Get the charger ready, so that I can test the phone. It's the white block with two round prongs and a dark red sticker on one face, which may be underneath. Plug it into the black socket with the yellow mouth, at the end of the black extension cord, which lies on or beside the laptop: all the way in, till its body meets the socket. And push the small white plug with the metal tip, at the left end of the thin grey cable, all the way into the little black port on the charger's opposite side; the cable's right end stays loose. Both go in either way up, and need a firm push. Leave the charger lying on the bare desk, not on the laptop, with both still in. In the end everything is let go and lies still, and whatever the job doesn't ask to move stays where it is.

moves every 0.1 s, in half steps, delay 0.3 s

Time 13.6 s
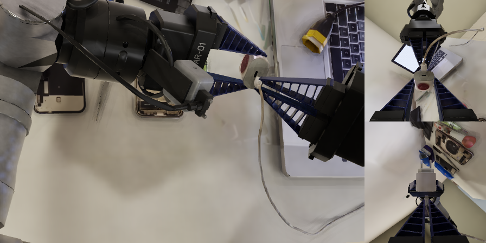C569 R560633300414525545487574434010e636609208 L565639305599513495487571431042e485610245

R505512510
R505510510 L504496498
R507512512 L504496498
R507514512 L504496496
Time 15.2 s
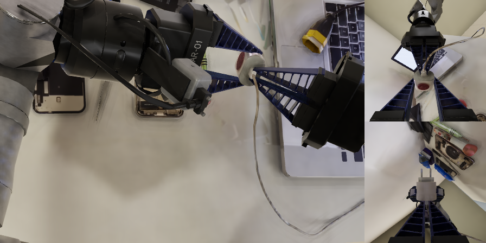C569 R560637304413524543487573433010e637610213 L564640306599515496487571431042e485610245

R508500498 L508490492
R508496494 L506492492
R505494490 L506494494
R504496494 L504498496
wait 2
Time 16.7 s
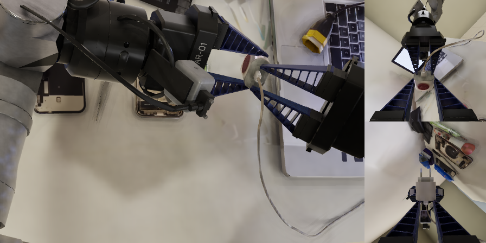C569 R561636303414525545487573433029e639609210 L565639305599513494487571431042e485610245

R559494487501500490507
R554494491502502492500
R536504504501502480500
R533510516502500466500
R531506524506500460507
R528504526506500462507
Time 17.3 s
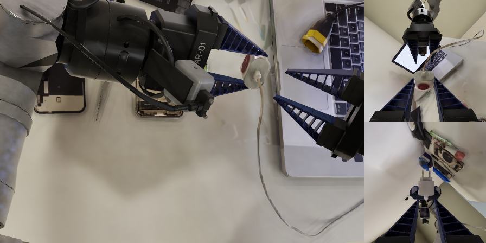C569 R570635301416531545492574433035e643606209 L565639305599513494487571431042e485610245

R525504525504498464507
R527506522504498462500
R527506524504498462505
R525506525504498462500
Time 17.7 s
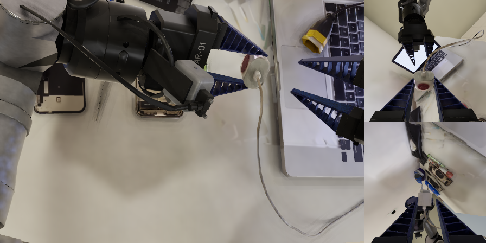C569 R578639306431556546515573434043e652602215 L565639305599513495487571431042e485610245

R525508525504498462506e497506548
R523508523504498464500e493508550
R521510525504500464506
R521514525504498462500
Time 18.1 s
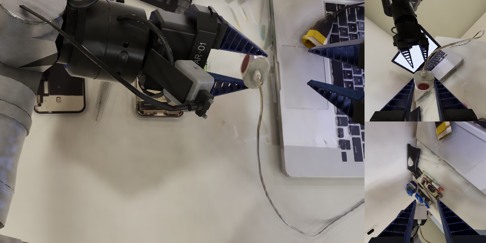C569 R585642311450573547537567435049e654602225 L565639305599513495487571431042e485610245

R517516525502498462500
R517516525502500462500
R513518523502498464500
R511522521502498464500
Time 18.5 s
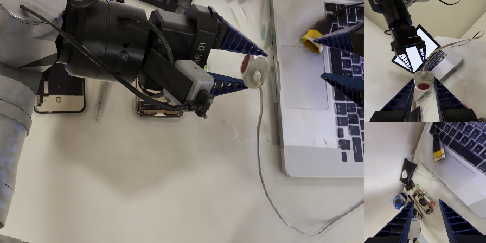C569 R590645316470582548552557436055e652603234 L565639305599513495487571431042e485610245

R513524523502500462507
R511524521502500462507
R511524523502498462506
R511526523502498462500
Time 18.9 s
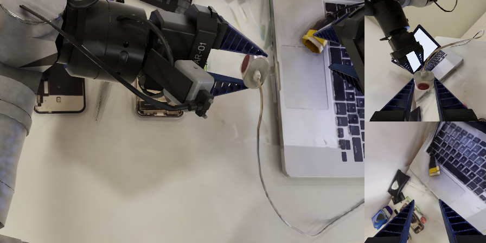C569 R595650322498587550567538437058e646603247 L565639305599513495487571431042e485610245

R507516514501500478500
R505514510501500482500
R511514515503500476500
R507516514501500476500
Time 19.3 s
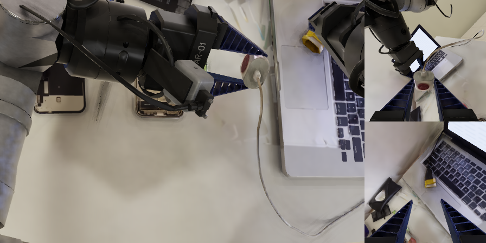C569 R597655326518584551575522437063e638604256 L565639305599513495487571431042e485610245

R504508508501500486500
R502506508501500490500
R505508510501500488500
R504508508499500488505
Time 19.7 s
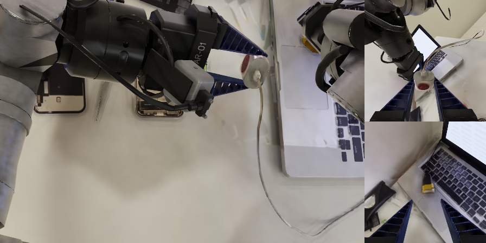C569 R599657328530580552577512437063e634604260 L565639305599513495487571431042e485610245

R504506508499500488505
R505506510501500488500
R504508508501500488500
R504504504502500492500
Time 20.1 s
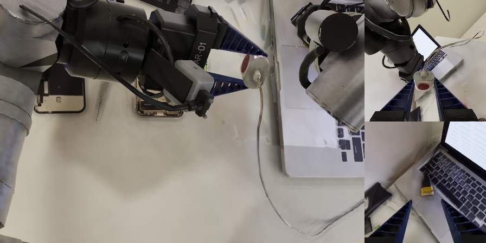C569 R600659329537577552578505437066e631604262 L565639305599513495487571431042e485610245

hold
hold
hold
hold
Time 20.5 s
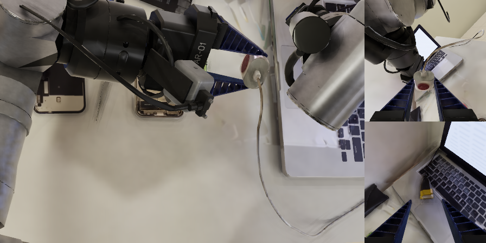C569 R601660330542574552578501437067e628604263 L565639305599513495487571431042e485610245

R511516515496498502494
R522530527492496504494
R525520523494500504500
R517518517496500502495
R513520515498500502495
R517518513498500502500
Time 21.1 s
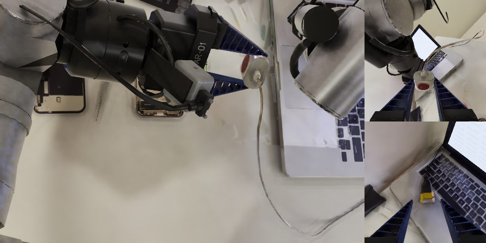C569 R603664333539577550579500439062e629603264 L565639305599513495487571431042e485610245

R513514509
R510514505
R506514504
R506514502
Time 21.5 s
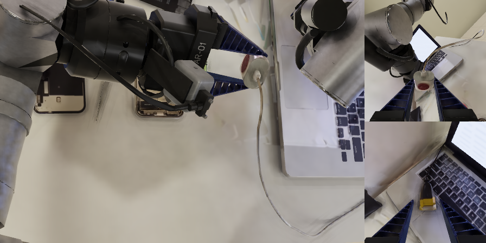C569 R606668337537578550579501439058e630602264 L565639305599513495487571431042e485610245

R504514502
R502514502
R502514500
R500508500
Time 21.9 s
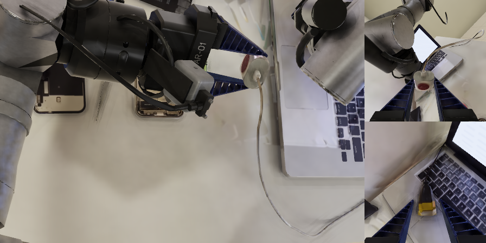C569 R607670338537578549579501439058e630602264 L565639305599513495487571431042e485610245

hold
hold
hold
R500500498500500500460
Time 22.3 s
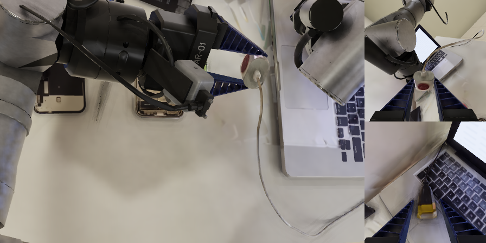C569 R607672338538579549579500439058e630603264 L565639305599513495487571431042e485610245

R500500498500500500460
R500502498498500500460
R500502500498500500464
R500500500500500500464
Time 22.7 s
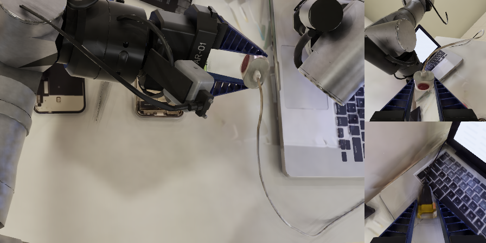C569 R607672338538578549579501439036e630603264 L565639305599513495487571431042e485610245

R500500498500500500464
hold
hold
hold
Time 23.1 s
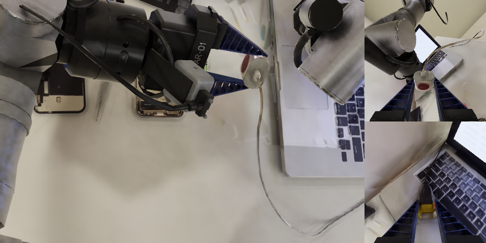C569 R607672338538579549579500439036e630603264 L565639305599513495487571431042e485610245

hold
hold
hold
hold
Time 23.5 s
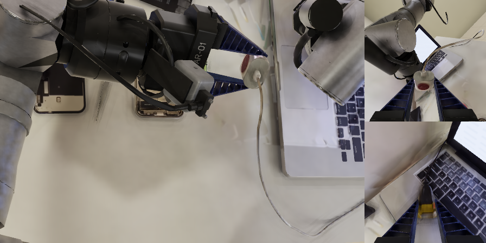C569 R607672338538579549579500439036e630603264 L565639305599513495487571431042e485610245

hold
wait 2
R490468499501502516490
R478434495502506532490
R474438499504508538490
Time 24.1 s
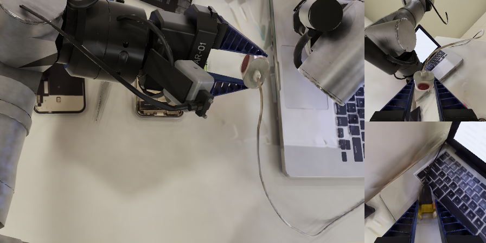C569 R607672338538579549579500439036e631602263 L565639305599513495487571431042e485610245

R470466494504506540490
R471484486502506538490
R469488484502508538490
R465490484504508538490
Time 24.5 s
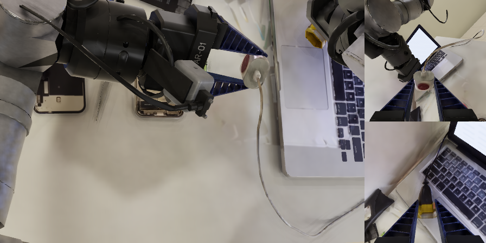C569 R602663336521585548575518436036e637602261 L565639305599513495487571431042e485610245

R469492484504508536490
R469492482502506536490
R471490484502506538490
R471490484502508538490e505516442
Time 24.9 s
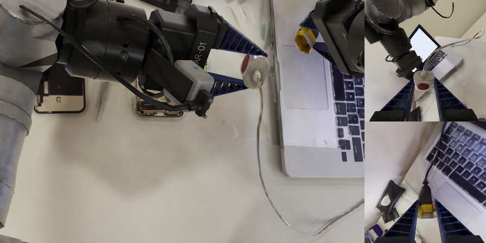C569 R595661331499587549564538433036e642604252 L565639305599513495487571431042e485610245

R471492482502508536490e499516440
R467492482502508538490
R469492482502508538490
R469494484502508536490
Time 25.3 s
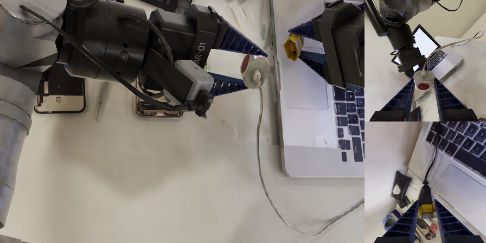C569 R587660326475583550546556431036e645606240 L565639305599513495487571431042e485610245

R467494486502508536490
R466496494502508538490
R466498498502508536490
R470500504500508532490
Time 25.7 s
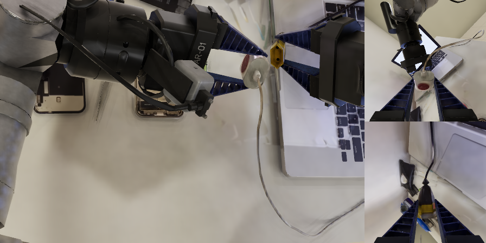C569 R580658323457574553527566430036e645608231 L565639305599513495487571431042e485610245

R472502506500506528490
R476504503501504522490
R486504501501502512490
R488504501499502510490
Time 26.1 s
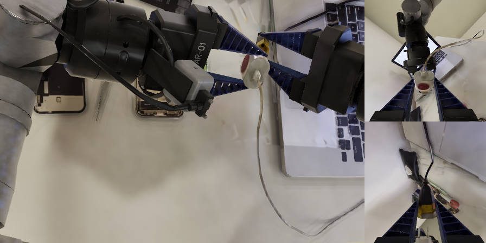C569 R572657323441558556504572430036e644609225 L565639305599513495487571431042e485610245

R486500503499502512490e484508497
R486502503501502510490e484508497
R490500505501504510490
R488502503501502510490
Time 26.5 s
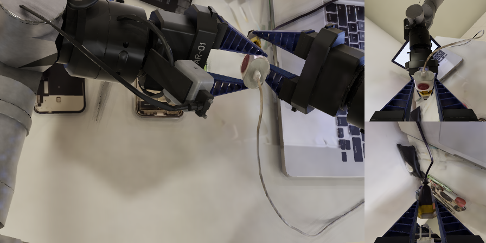C569 R568657323437552557496572430036e642609225 L565639305599513495487571431042e485610245

R486502503501502510490
R490502505498502508490
R494500502
R496500502
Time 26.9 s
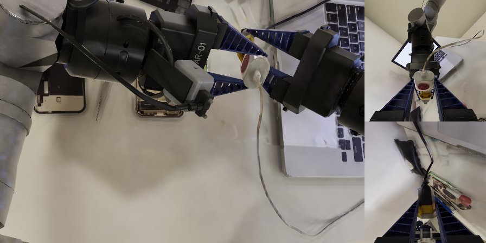C569 R566657324434547559490572431036e640610224 L565639305599513495487571431042e485610245

hold
hold
hold
hold
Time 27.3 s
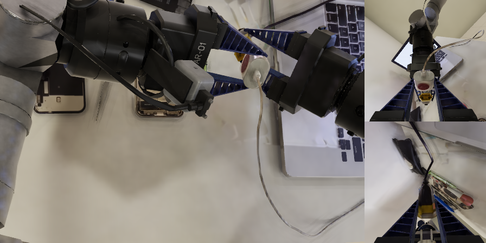C569 R566657324433546559488571430036e640610224 L565639305599513495487571431042e485610245

hold
hold
hold
hold
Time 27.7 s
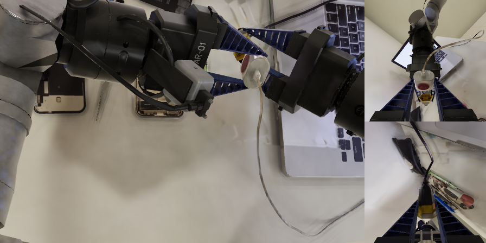C569 R565657324433546559488571430036e640610225 L565639305599513495487571431042e485610245

hold
hold
hold
R499488490503492512490
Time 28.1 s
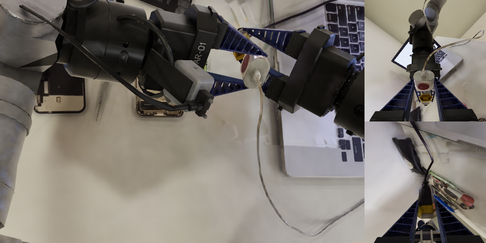C569 R565657324433546559488571430036e640610225 L565639305599513495487571431042e485610245

R499476480503482524490
R507484482499488518490
R507484490501496510490
R503486486
R501486486
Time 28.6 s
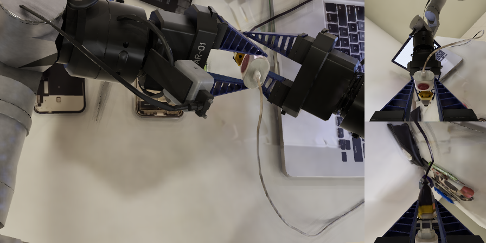C569 R564654321424538553486571431036e641610225 L565639305599513495487571431042e485610245

R501484486
R499486484
R499486484
R497484482
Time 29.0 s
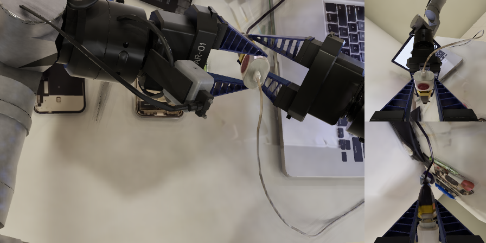C569 R564650318422535553485570431036e642609223 L565639305599513494487571431042e485610245

R495482480 L500502504
R491480478 L498504504
R489478477 L498504506
R487476475 L498506506
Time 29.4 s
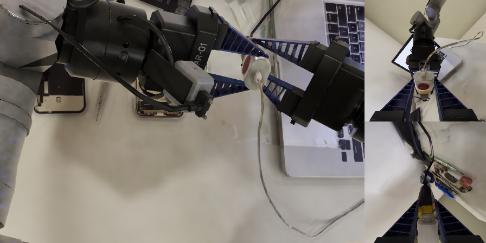C569 R565648316424536554485571431037e644608220 L565638304599512494487571431042e485610245

R487484481 L498506506
R485488485498494504490 L497508510
R485488485498494504490 L497510510
R485488487498494504490 L497510510
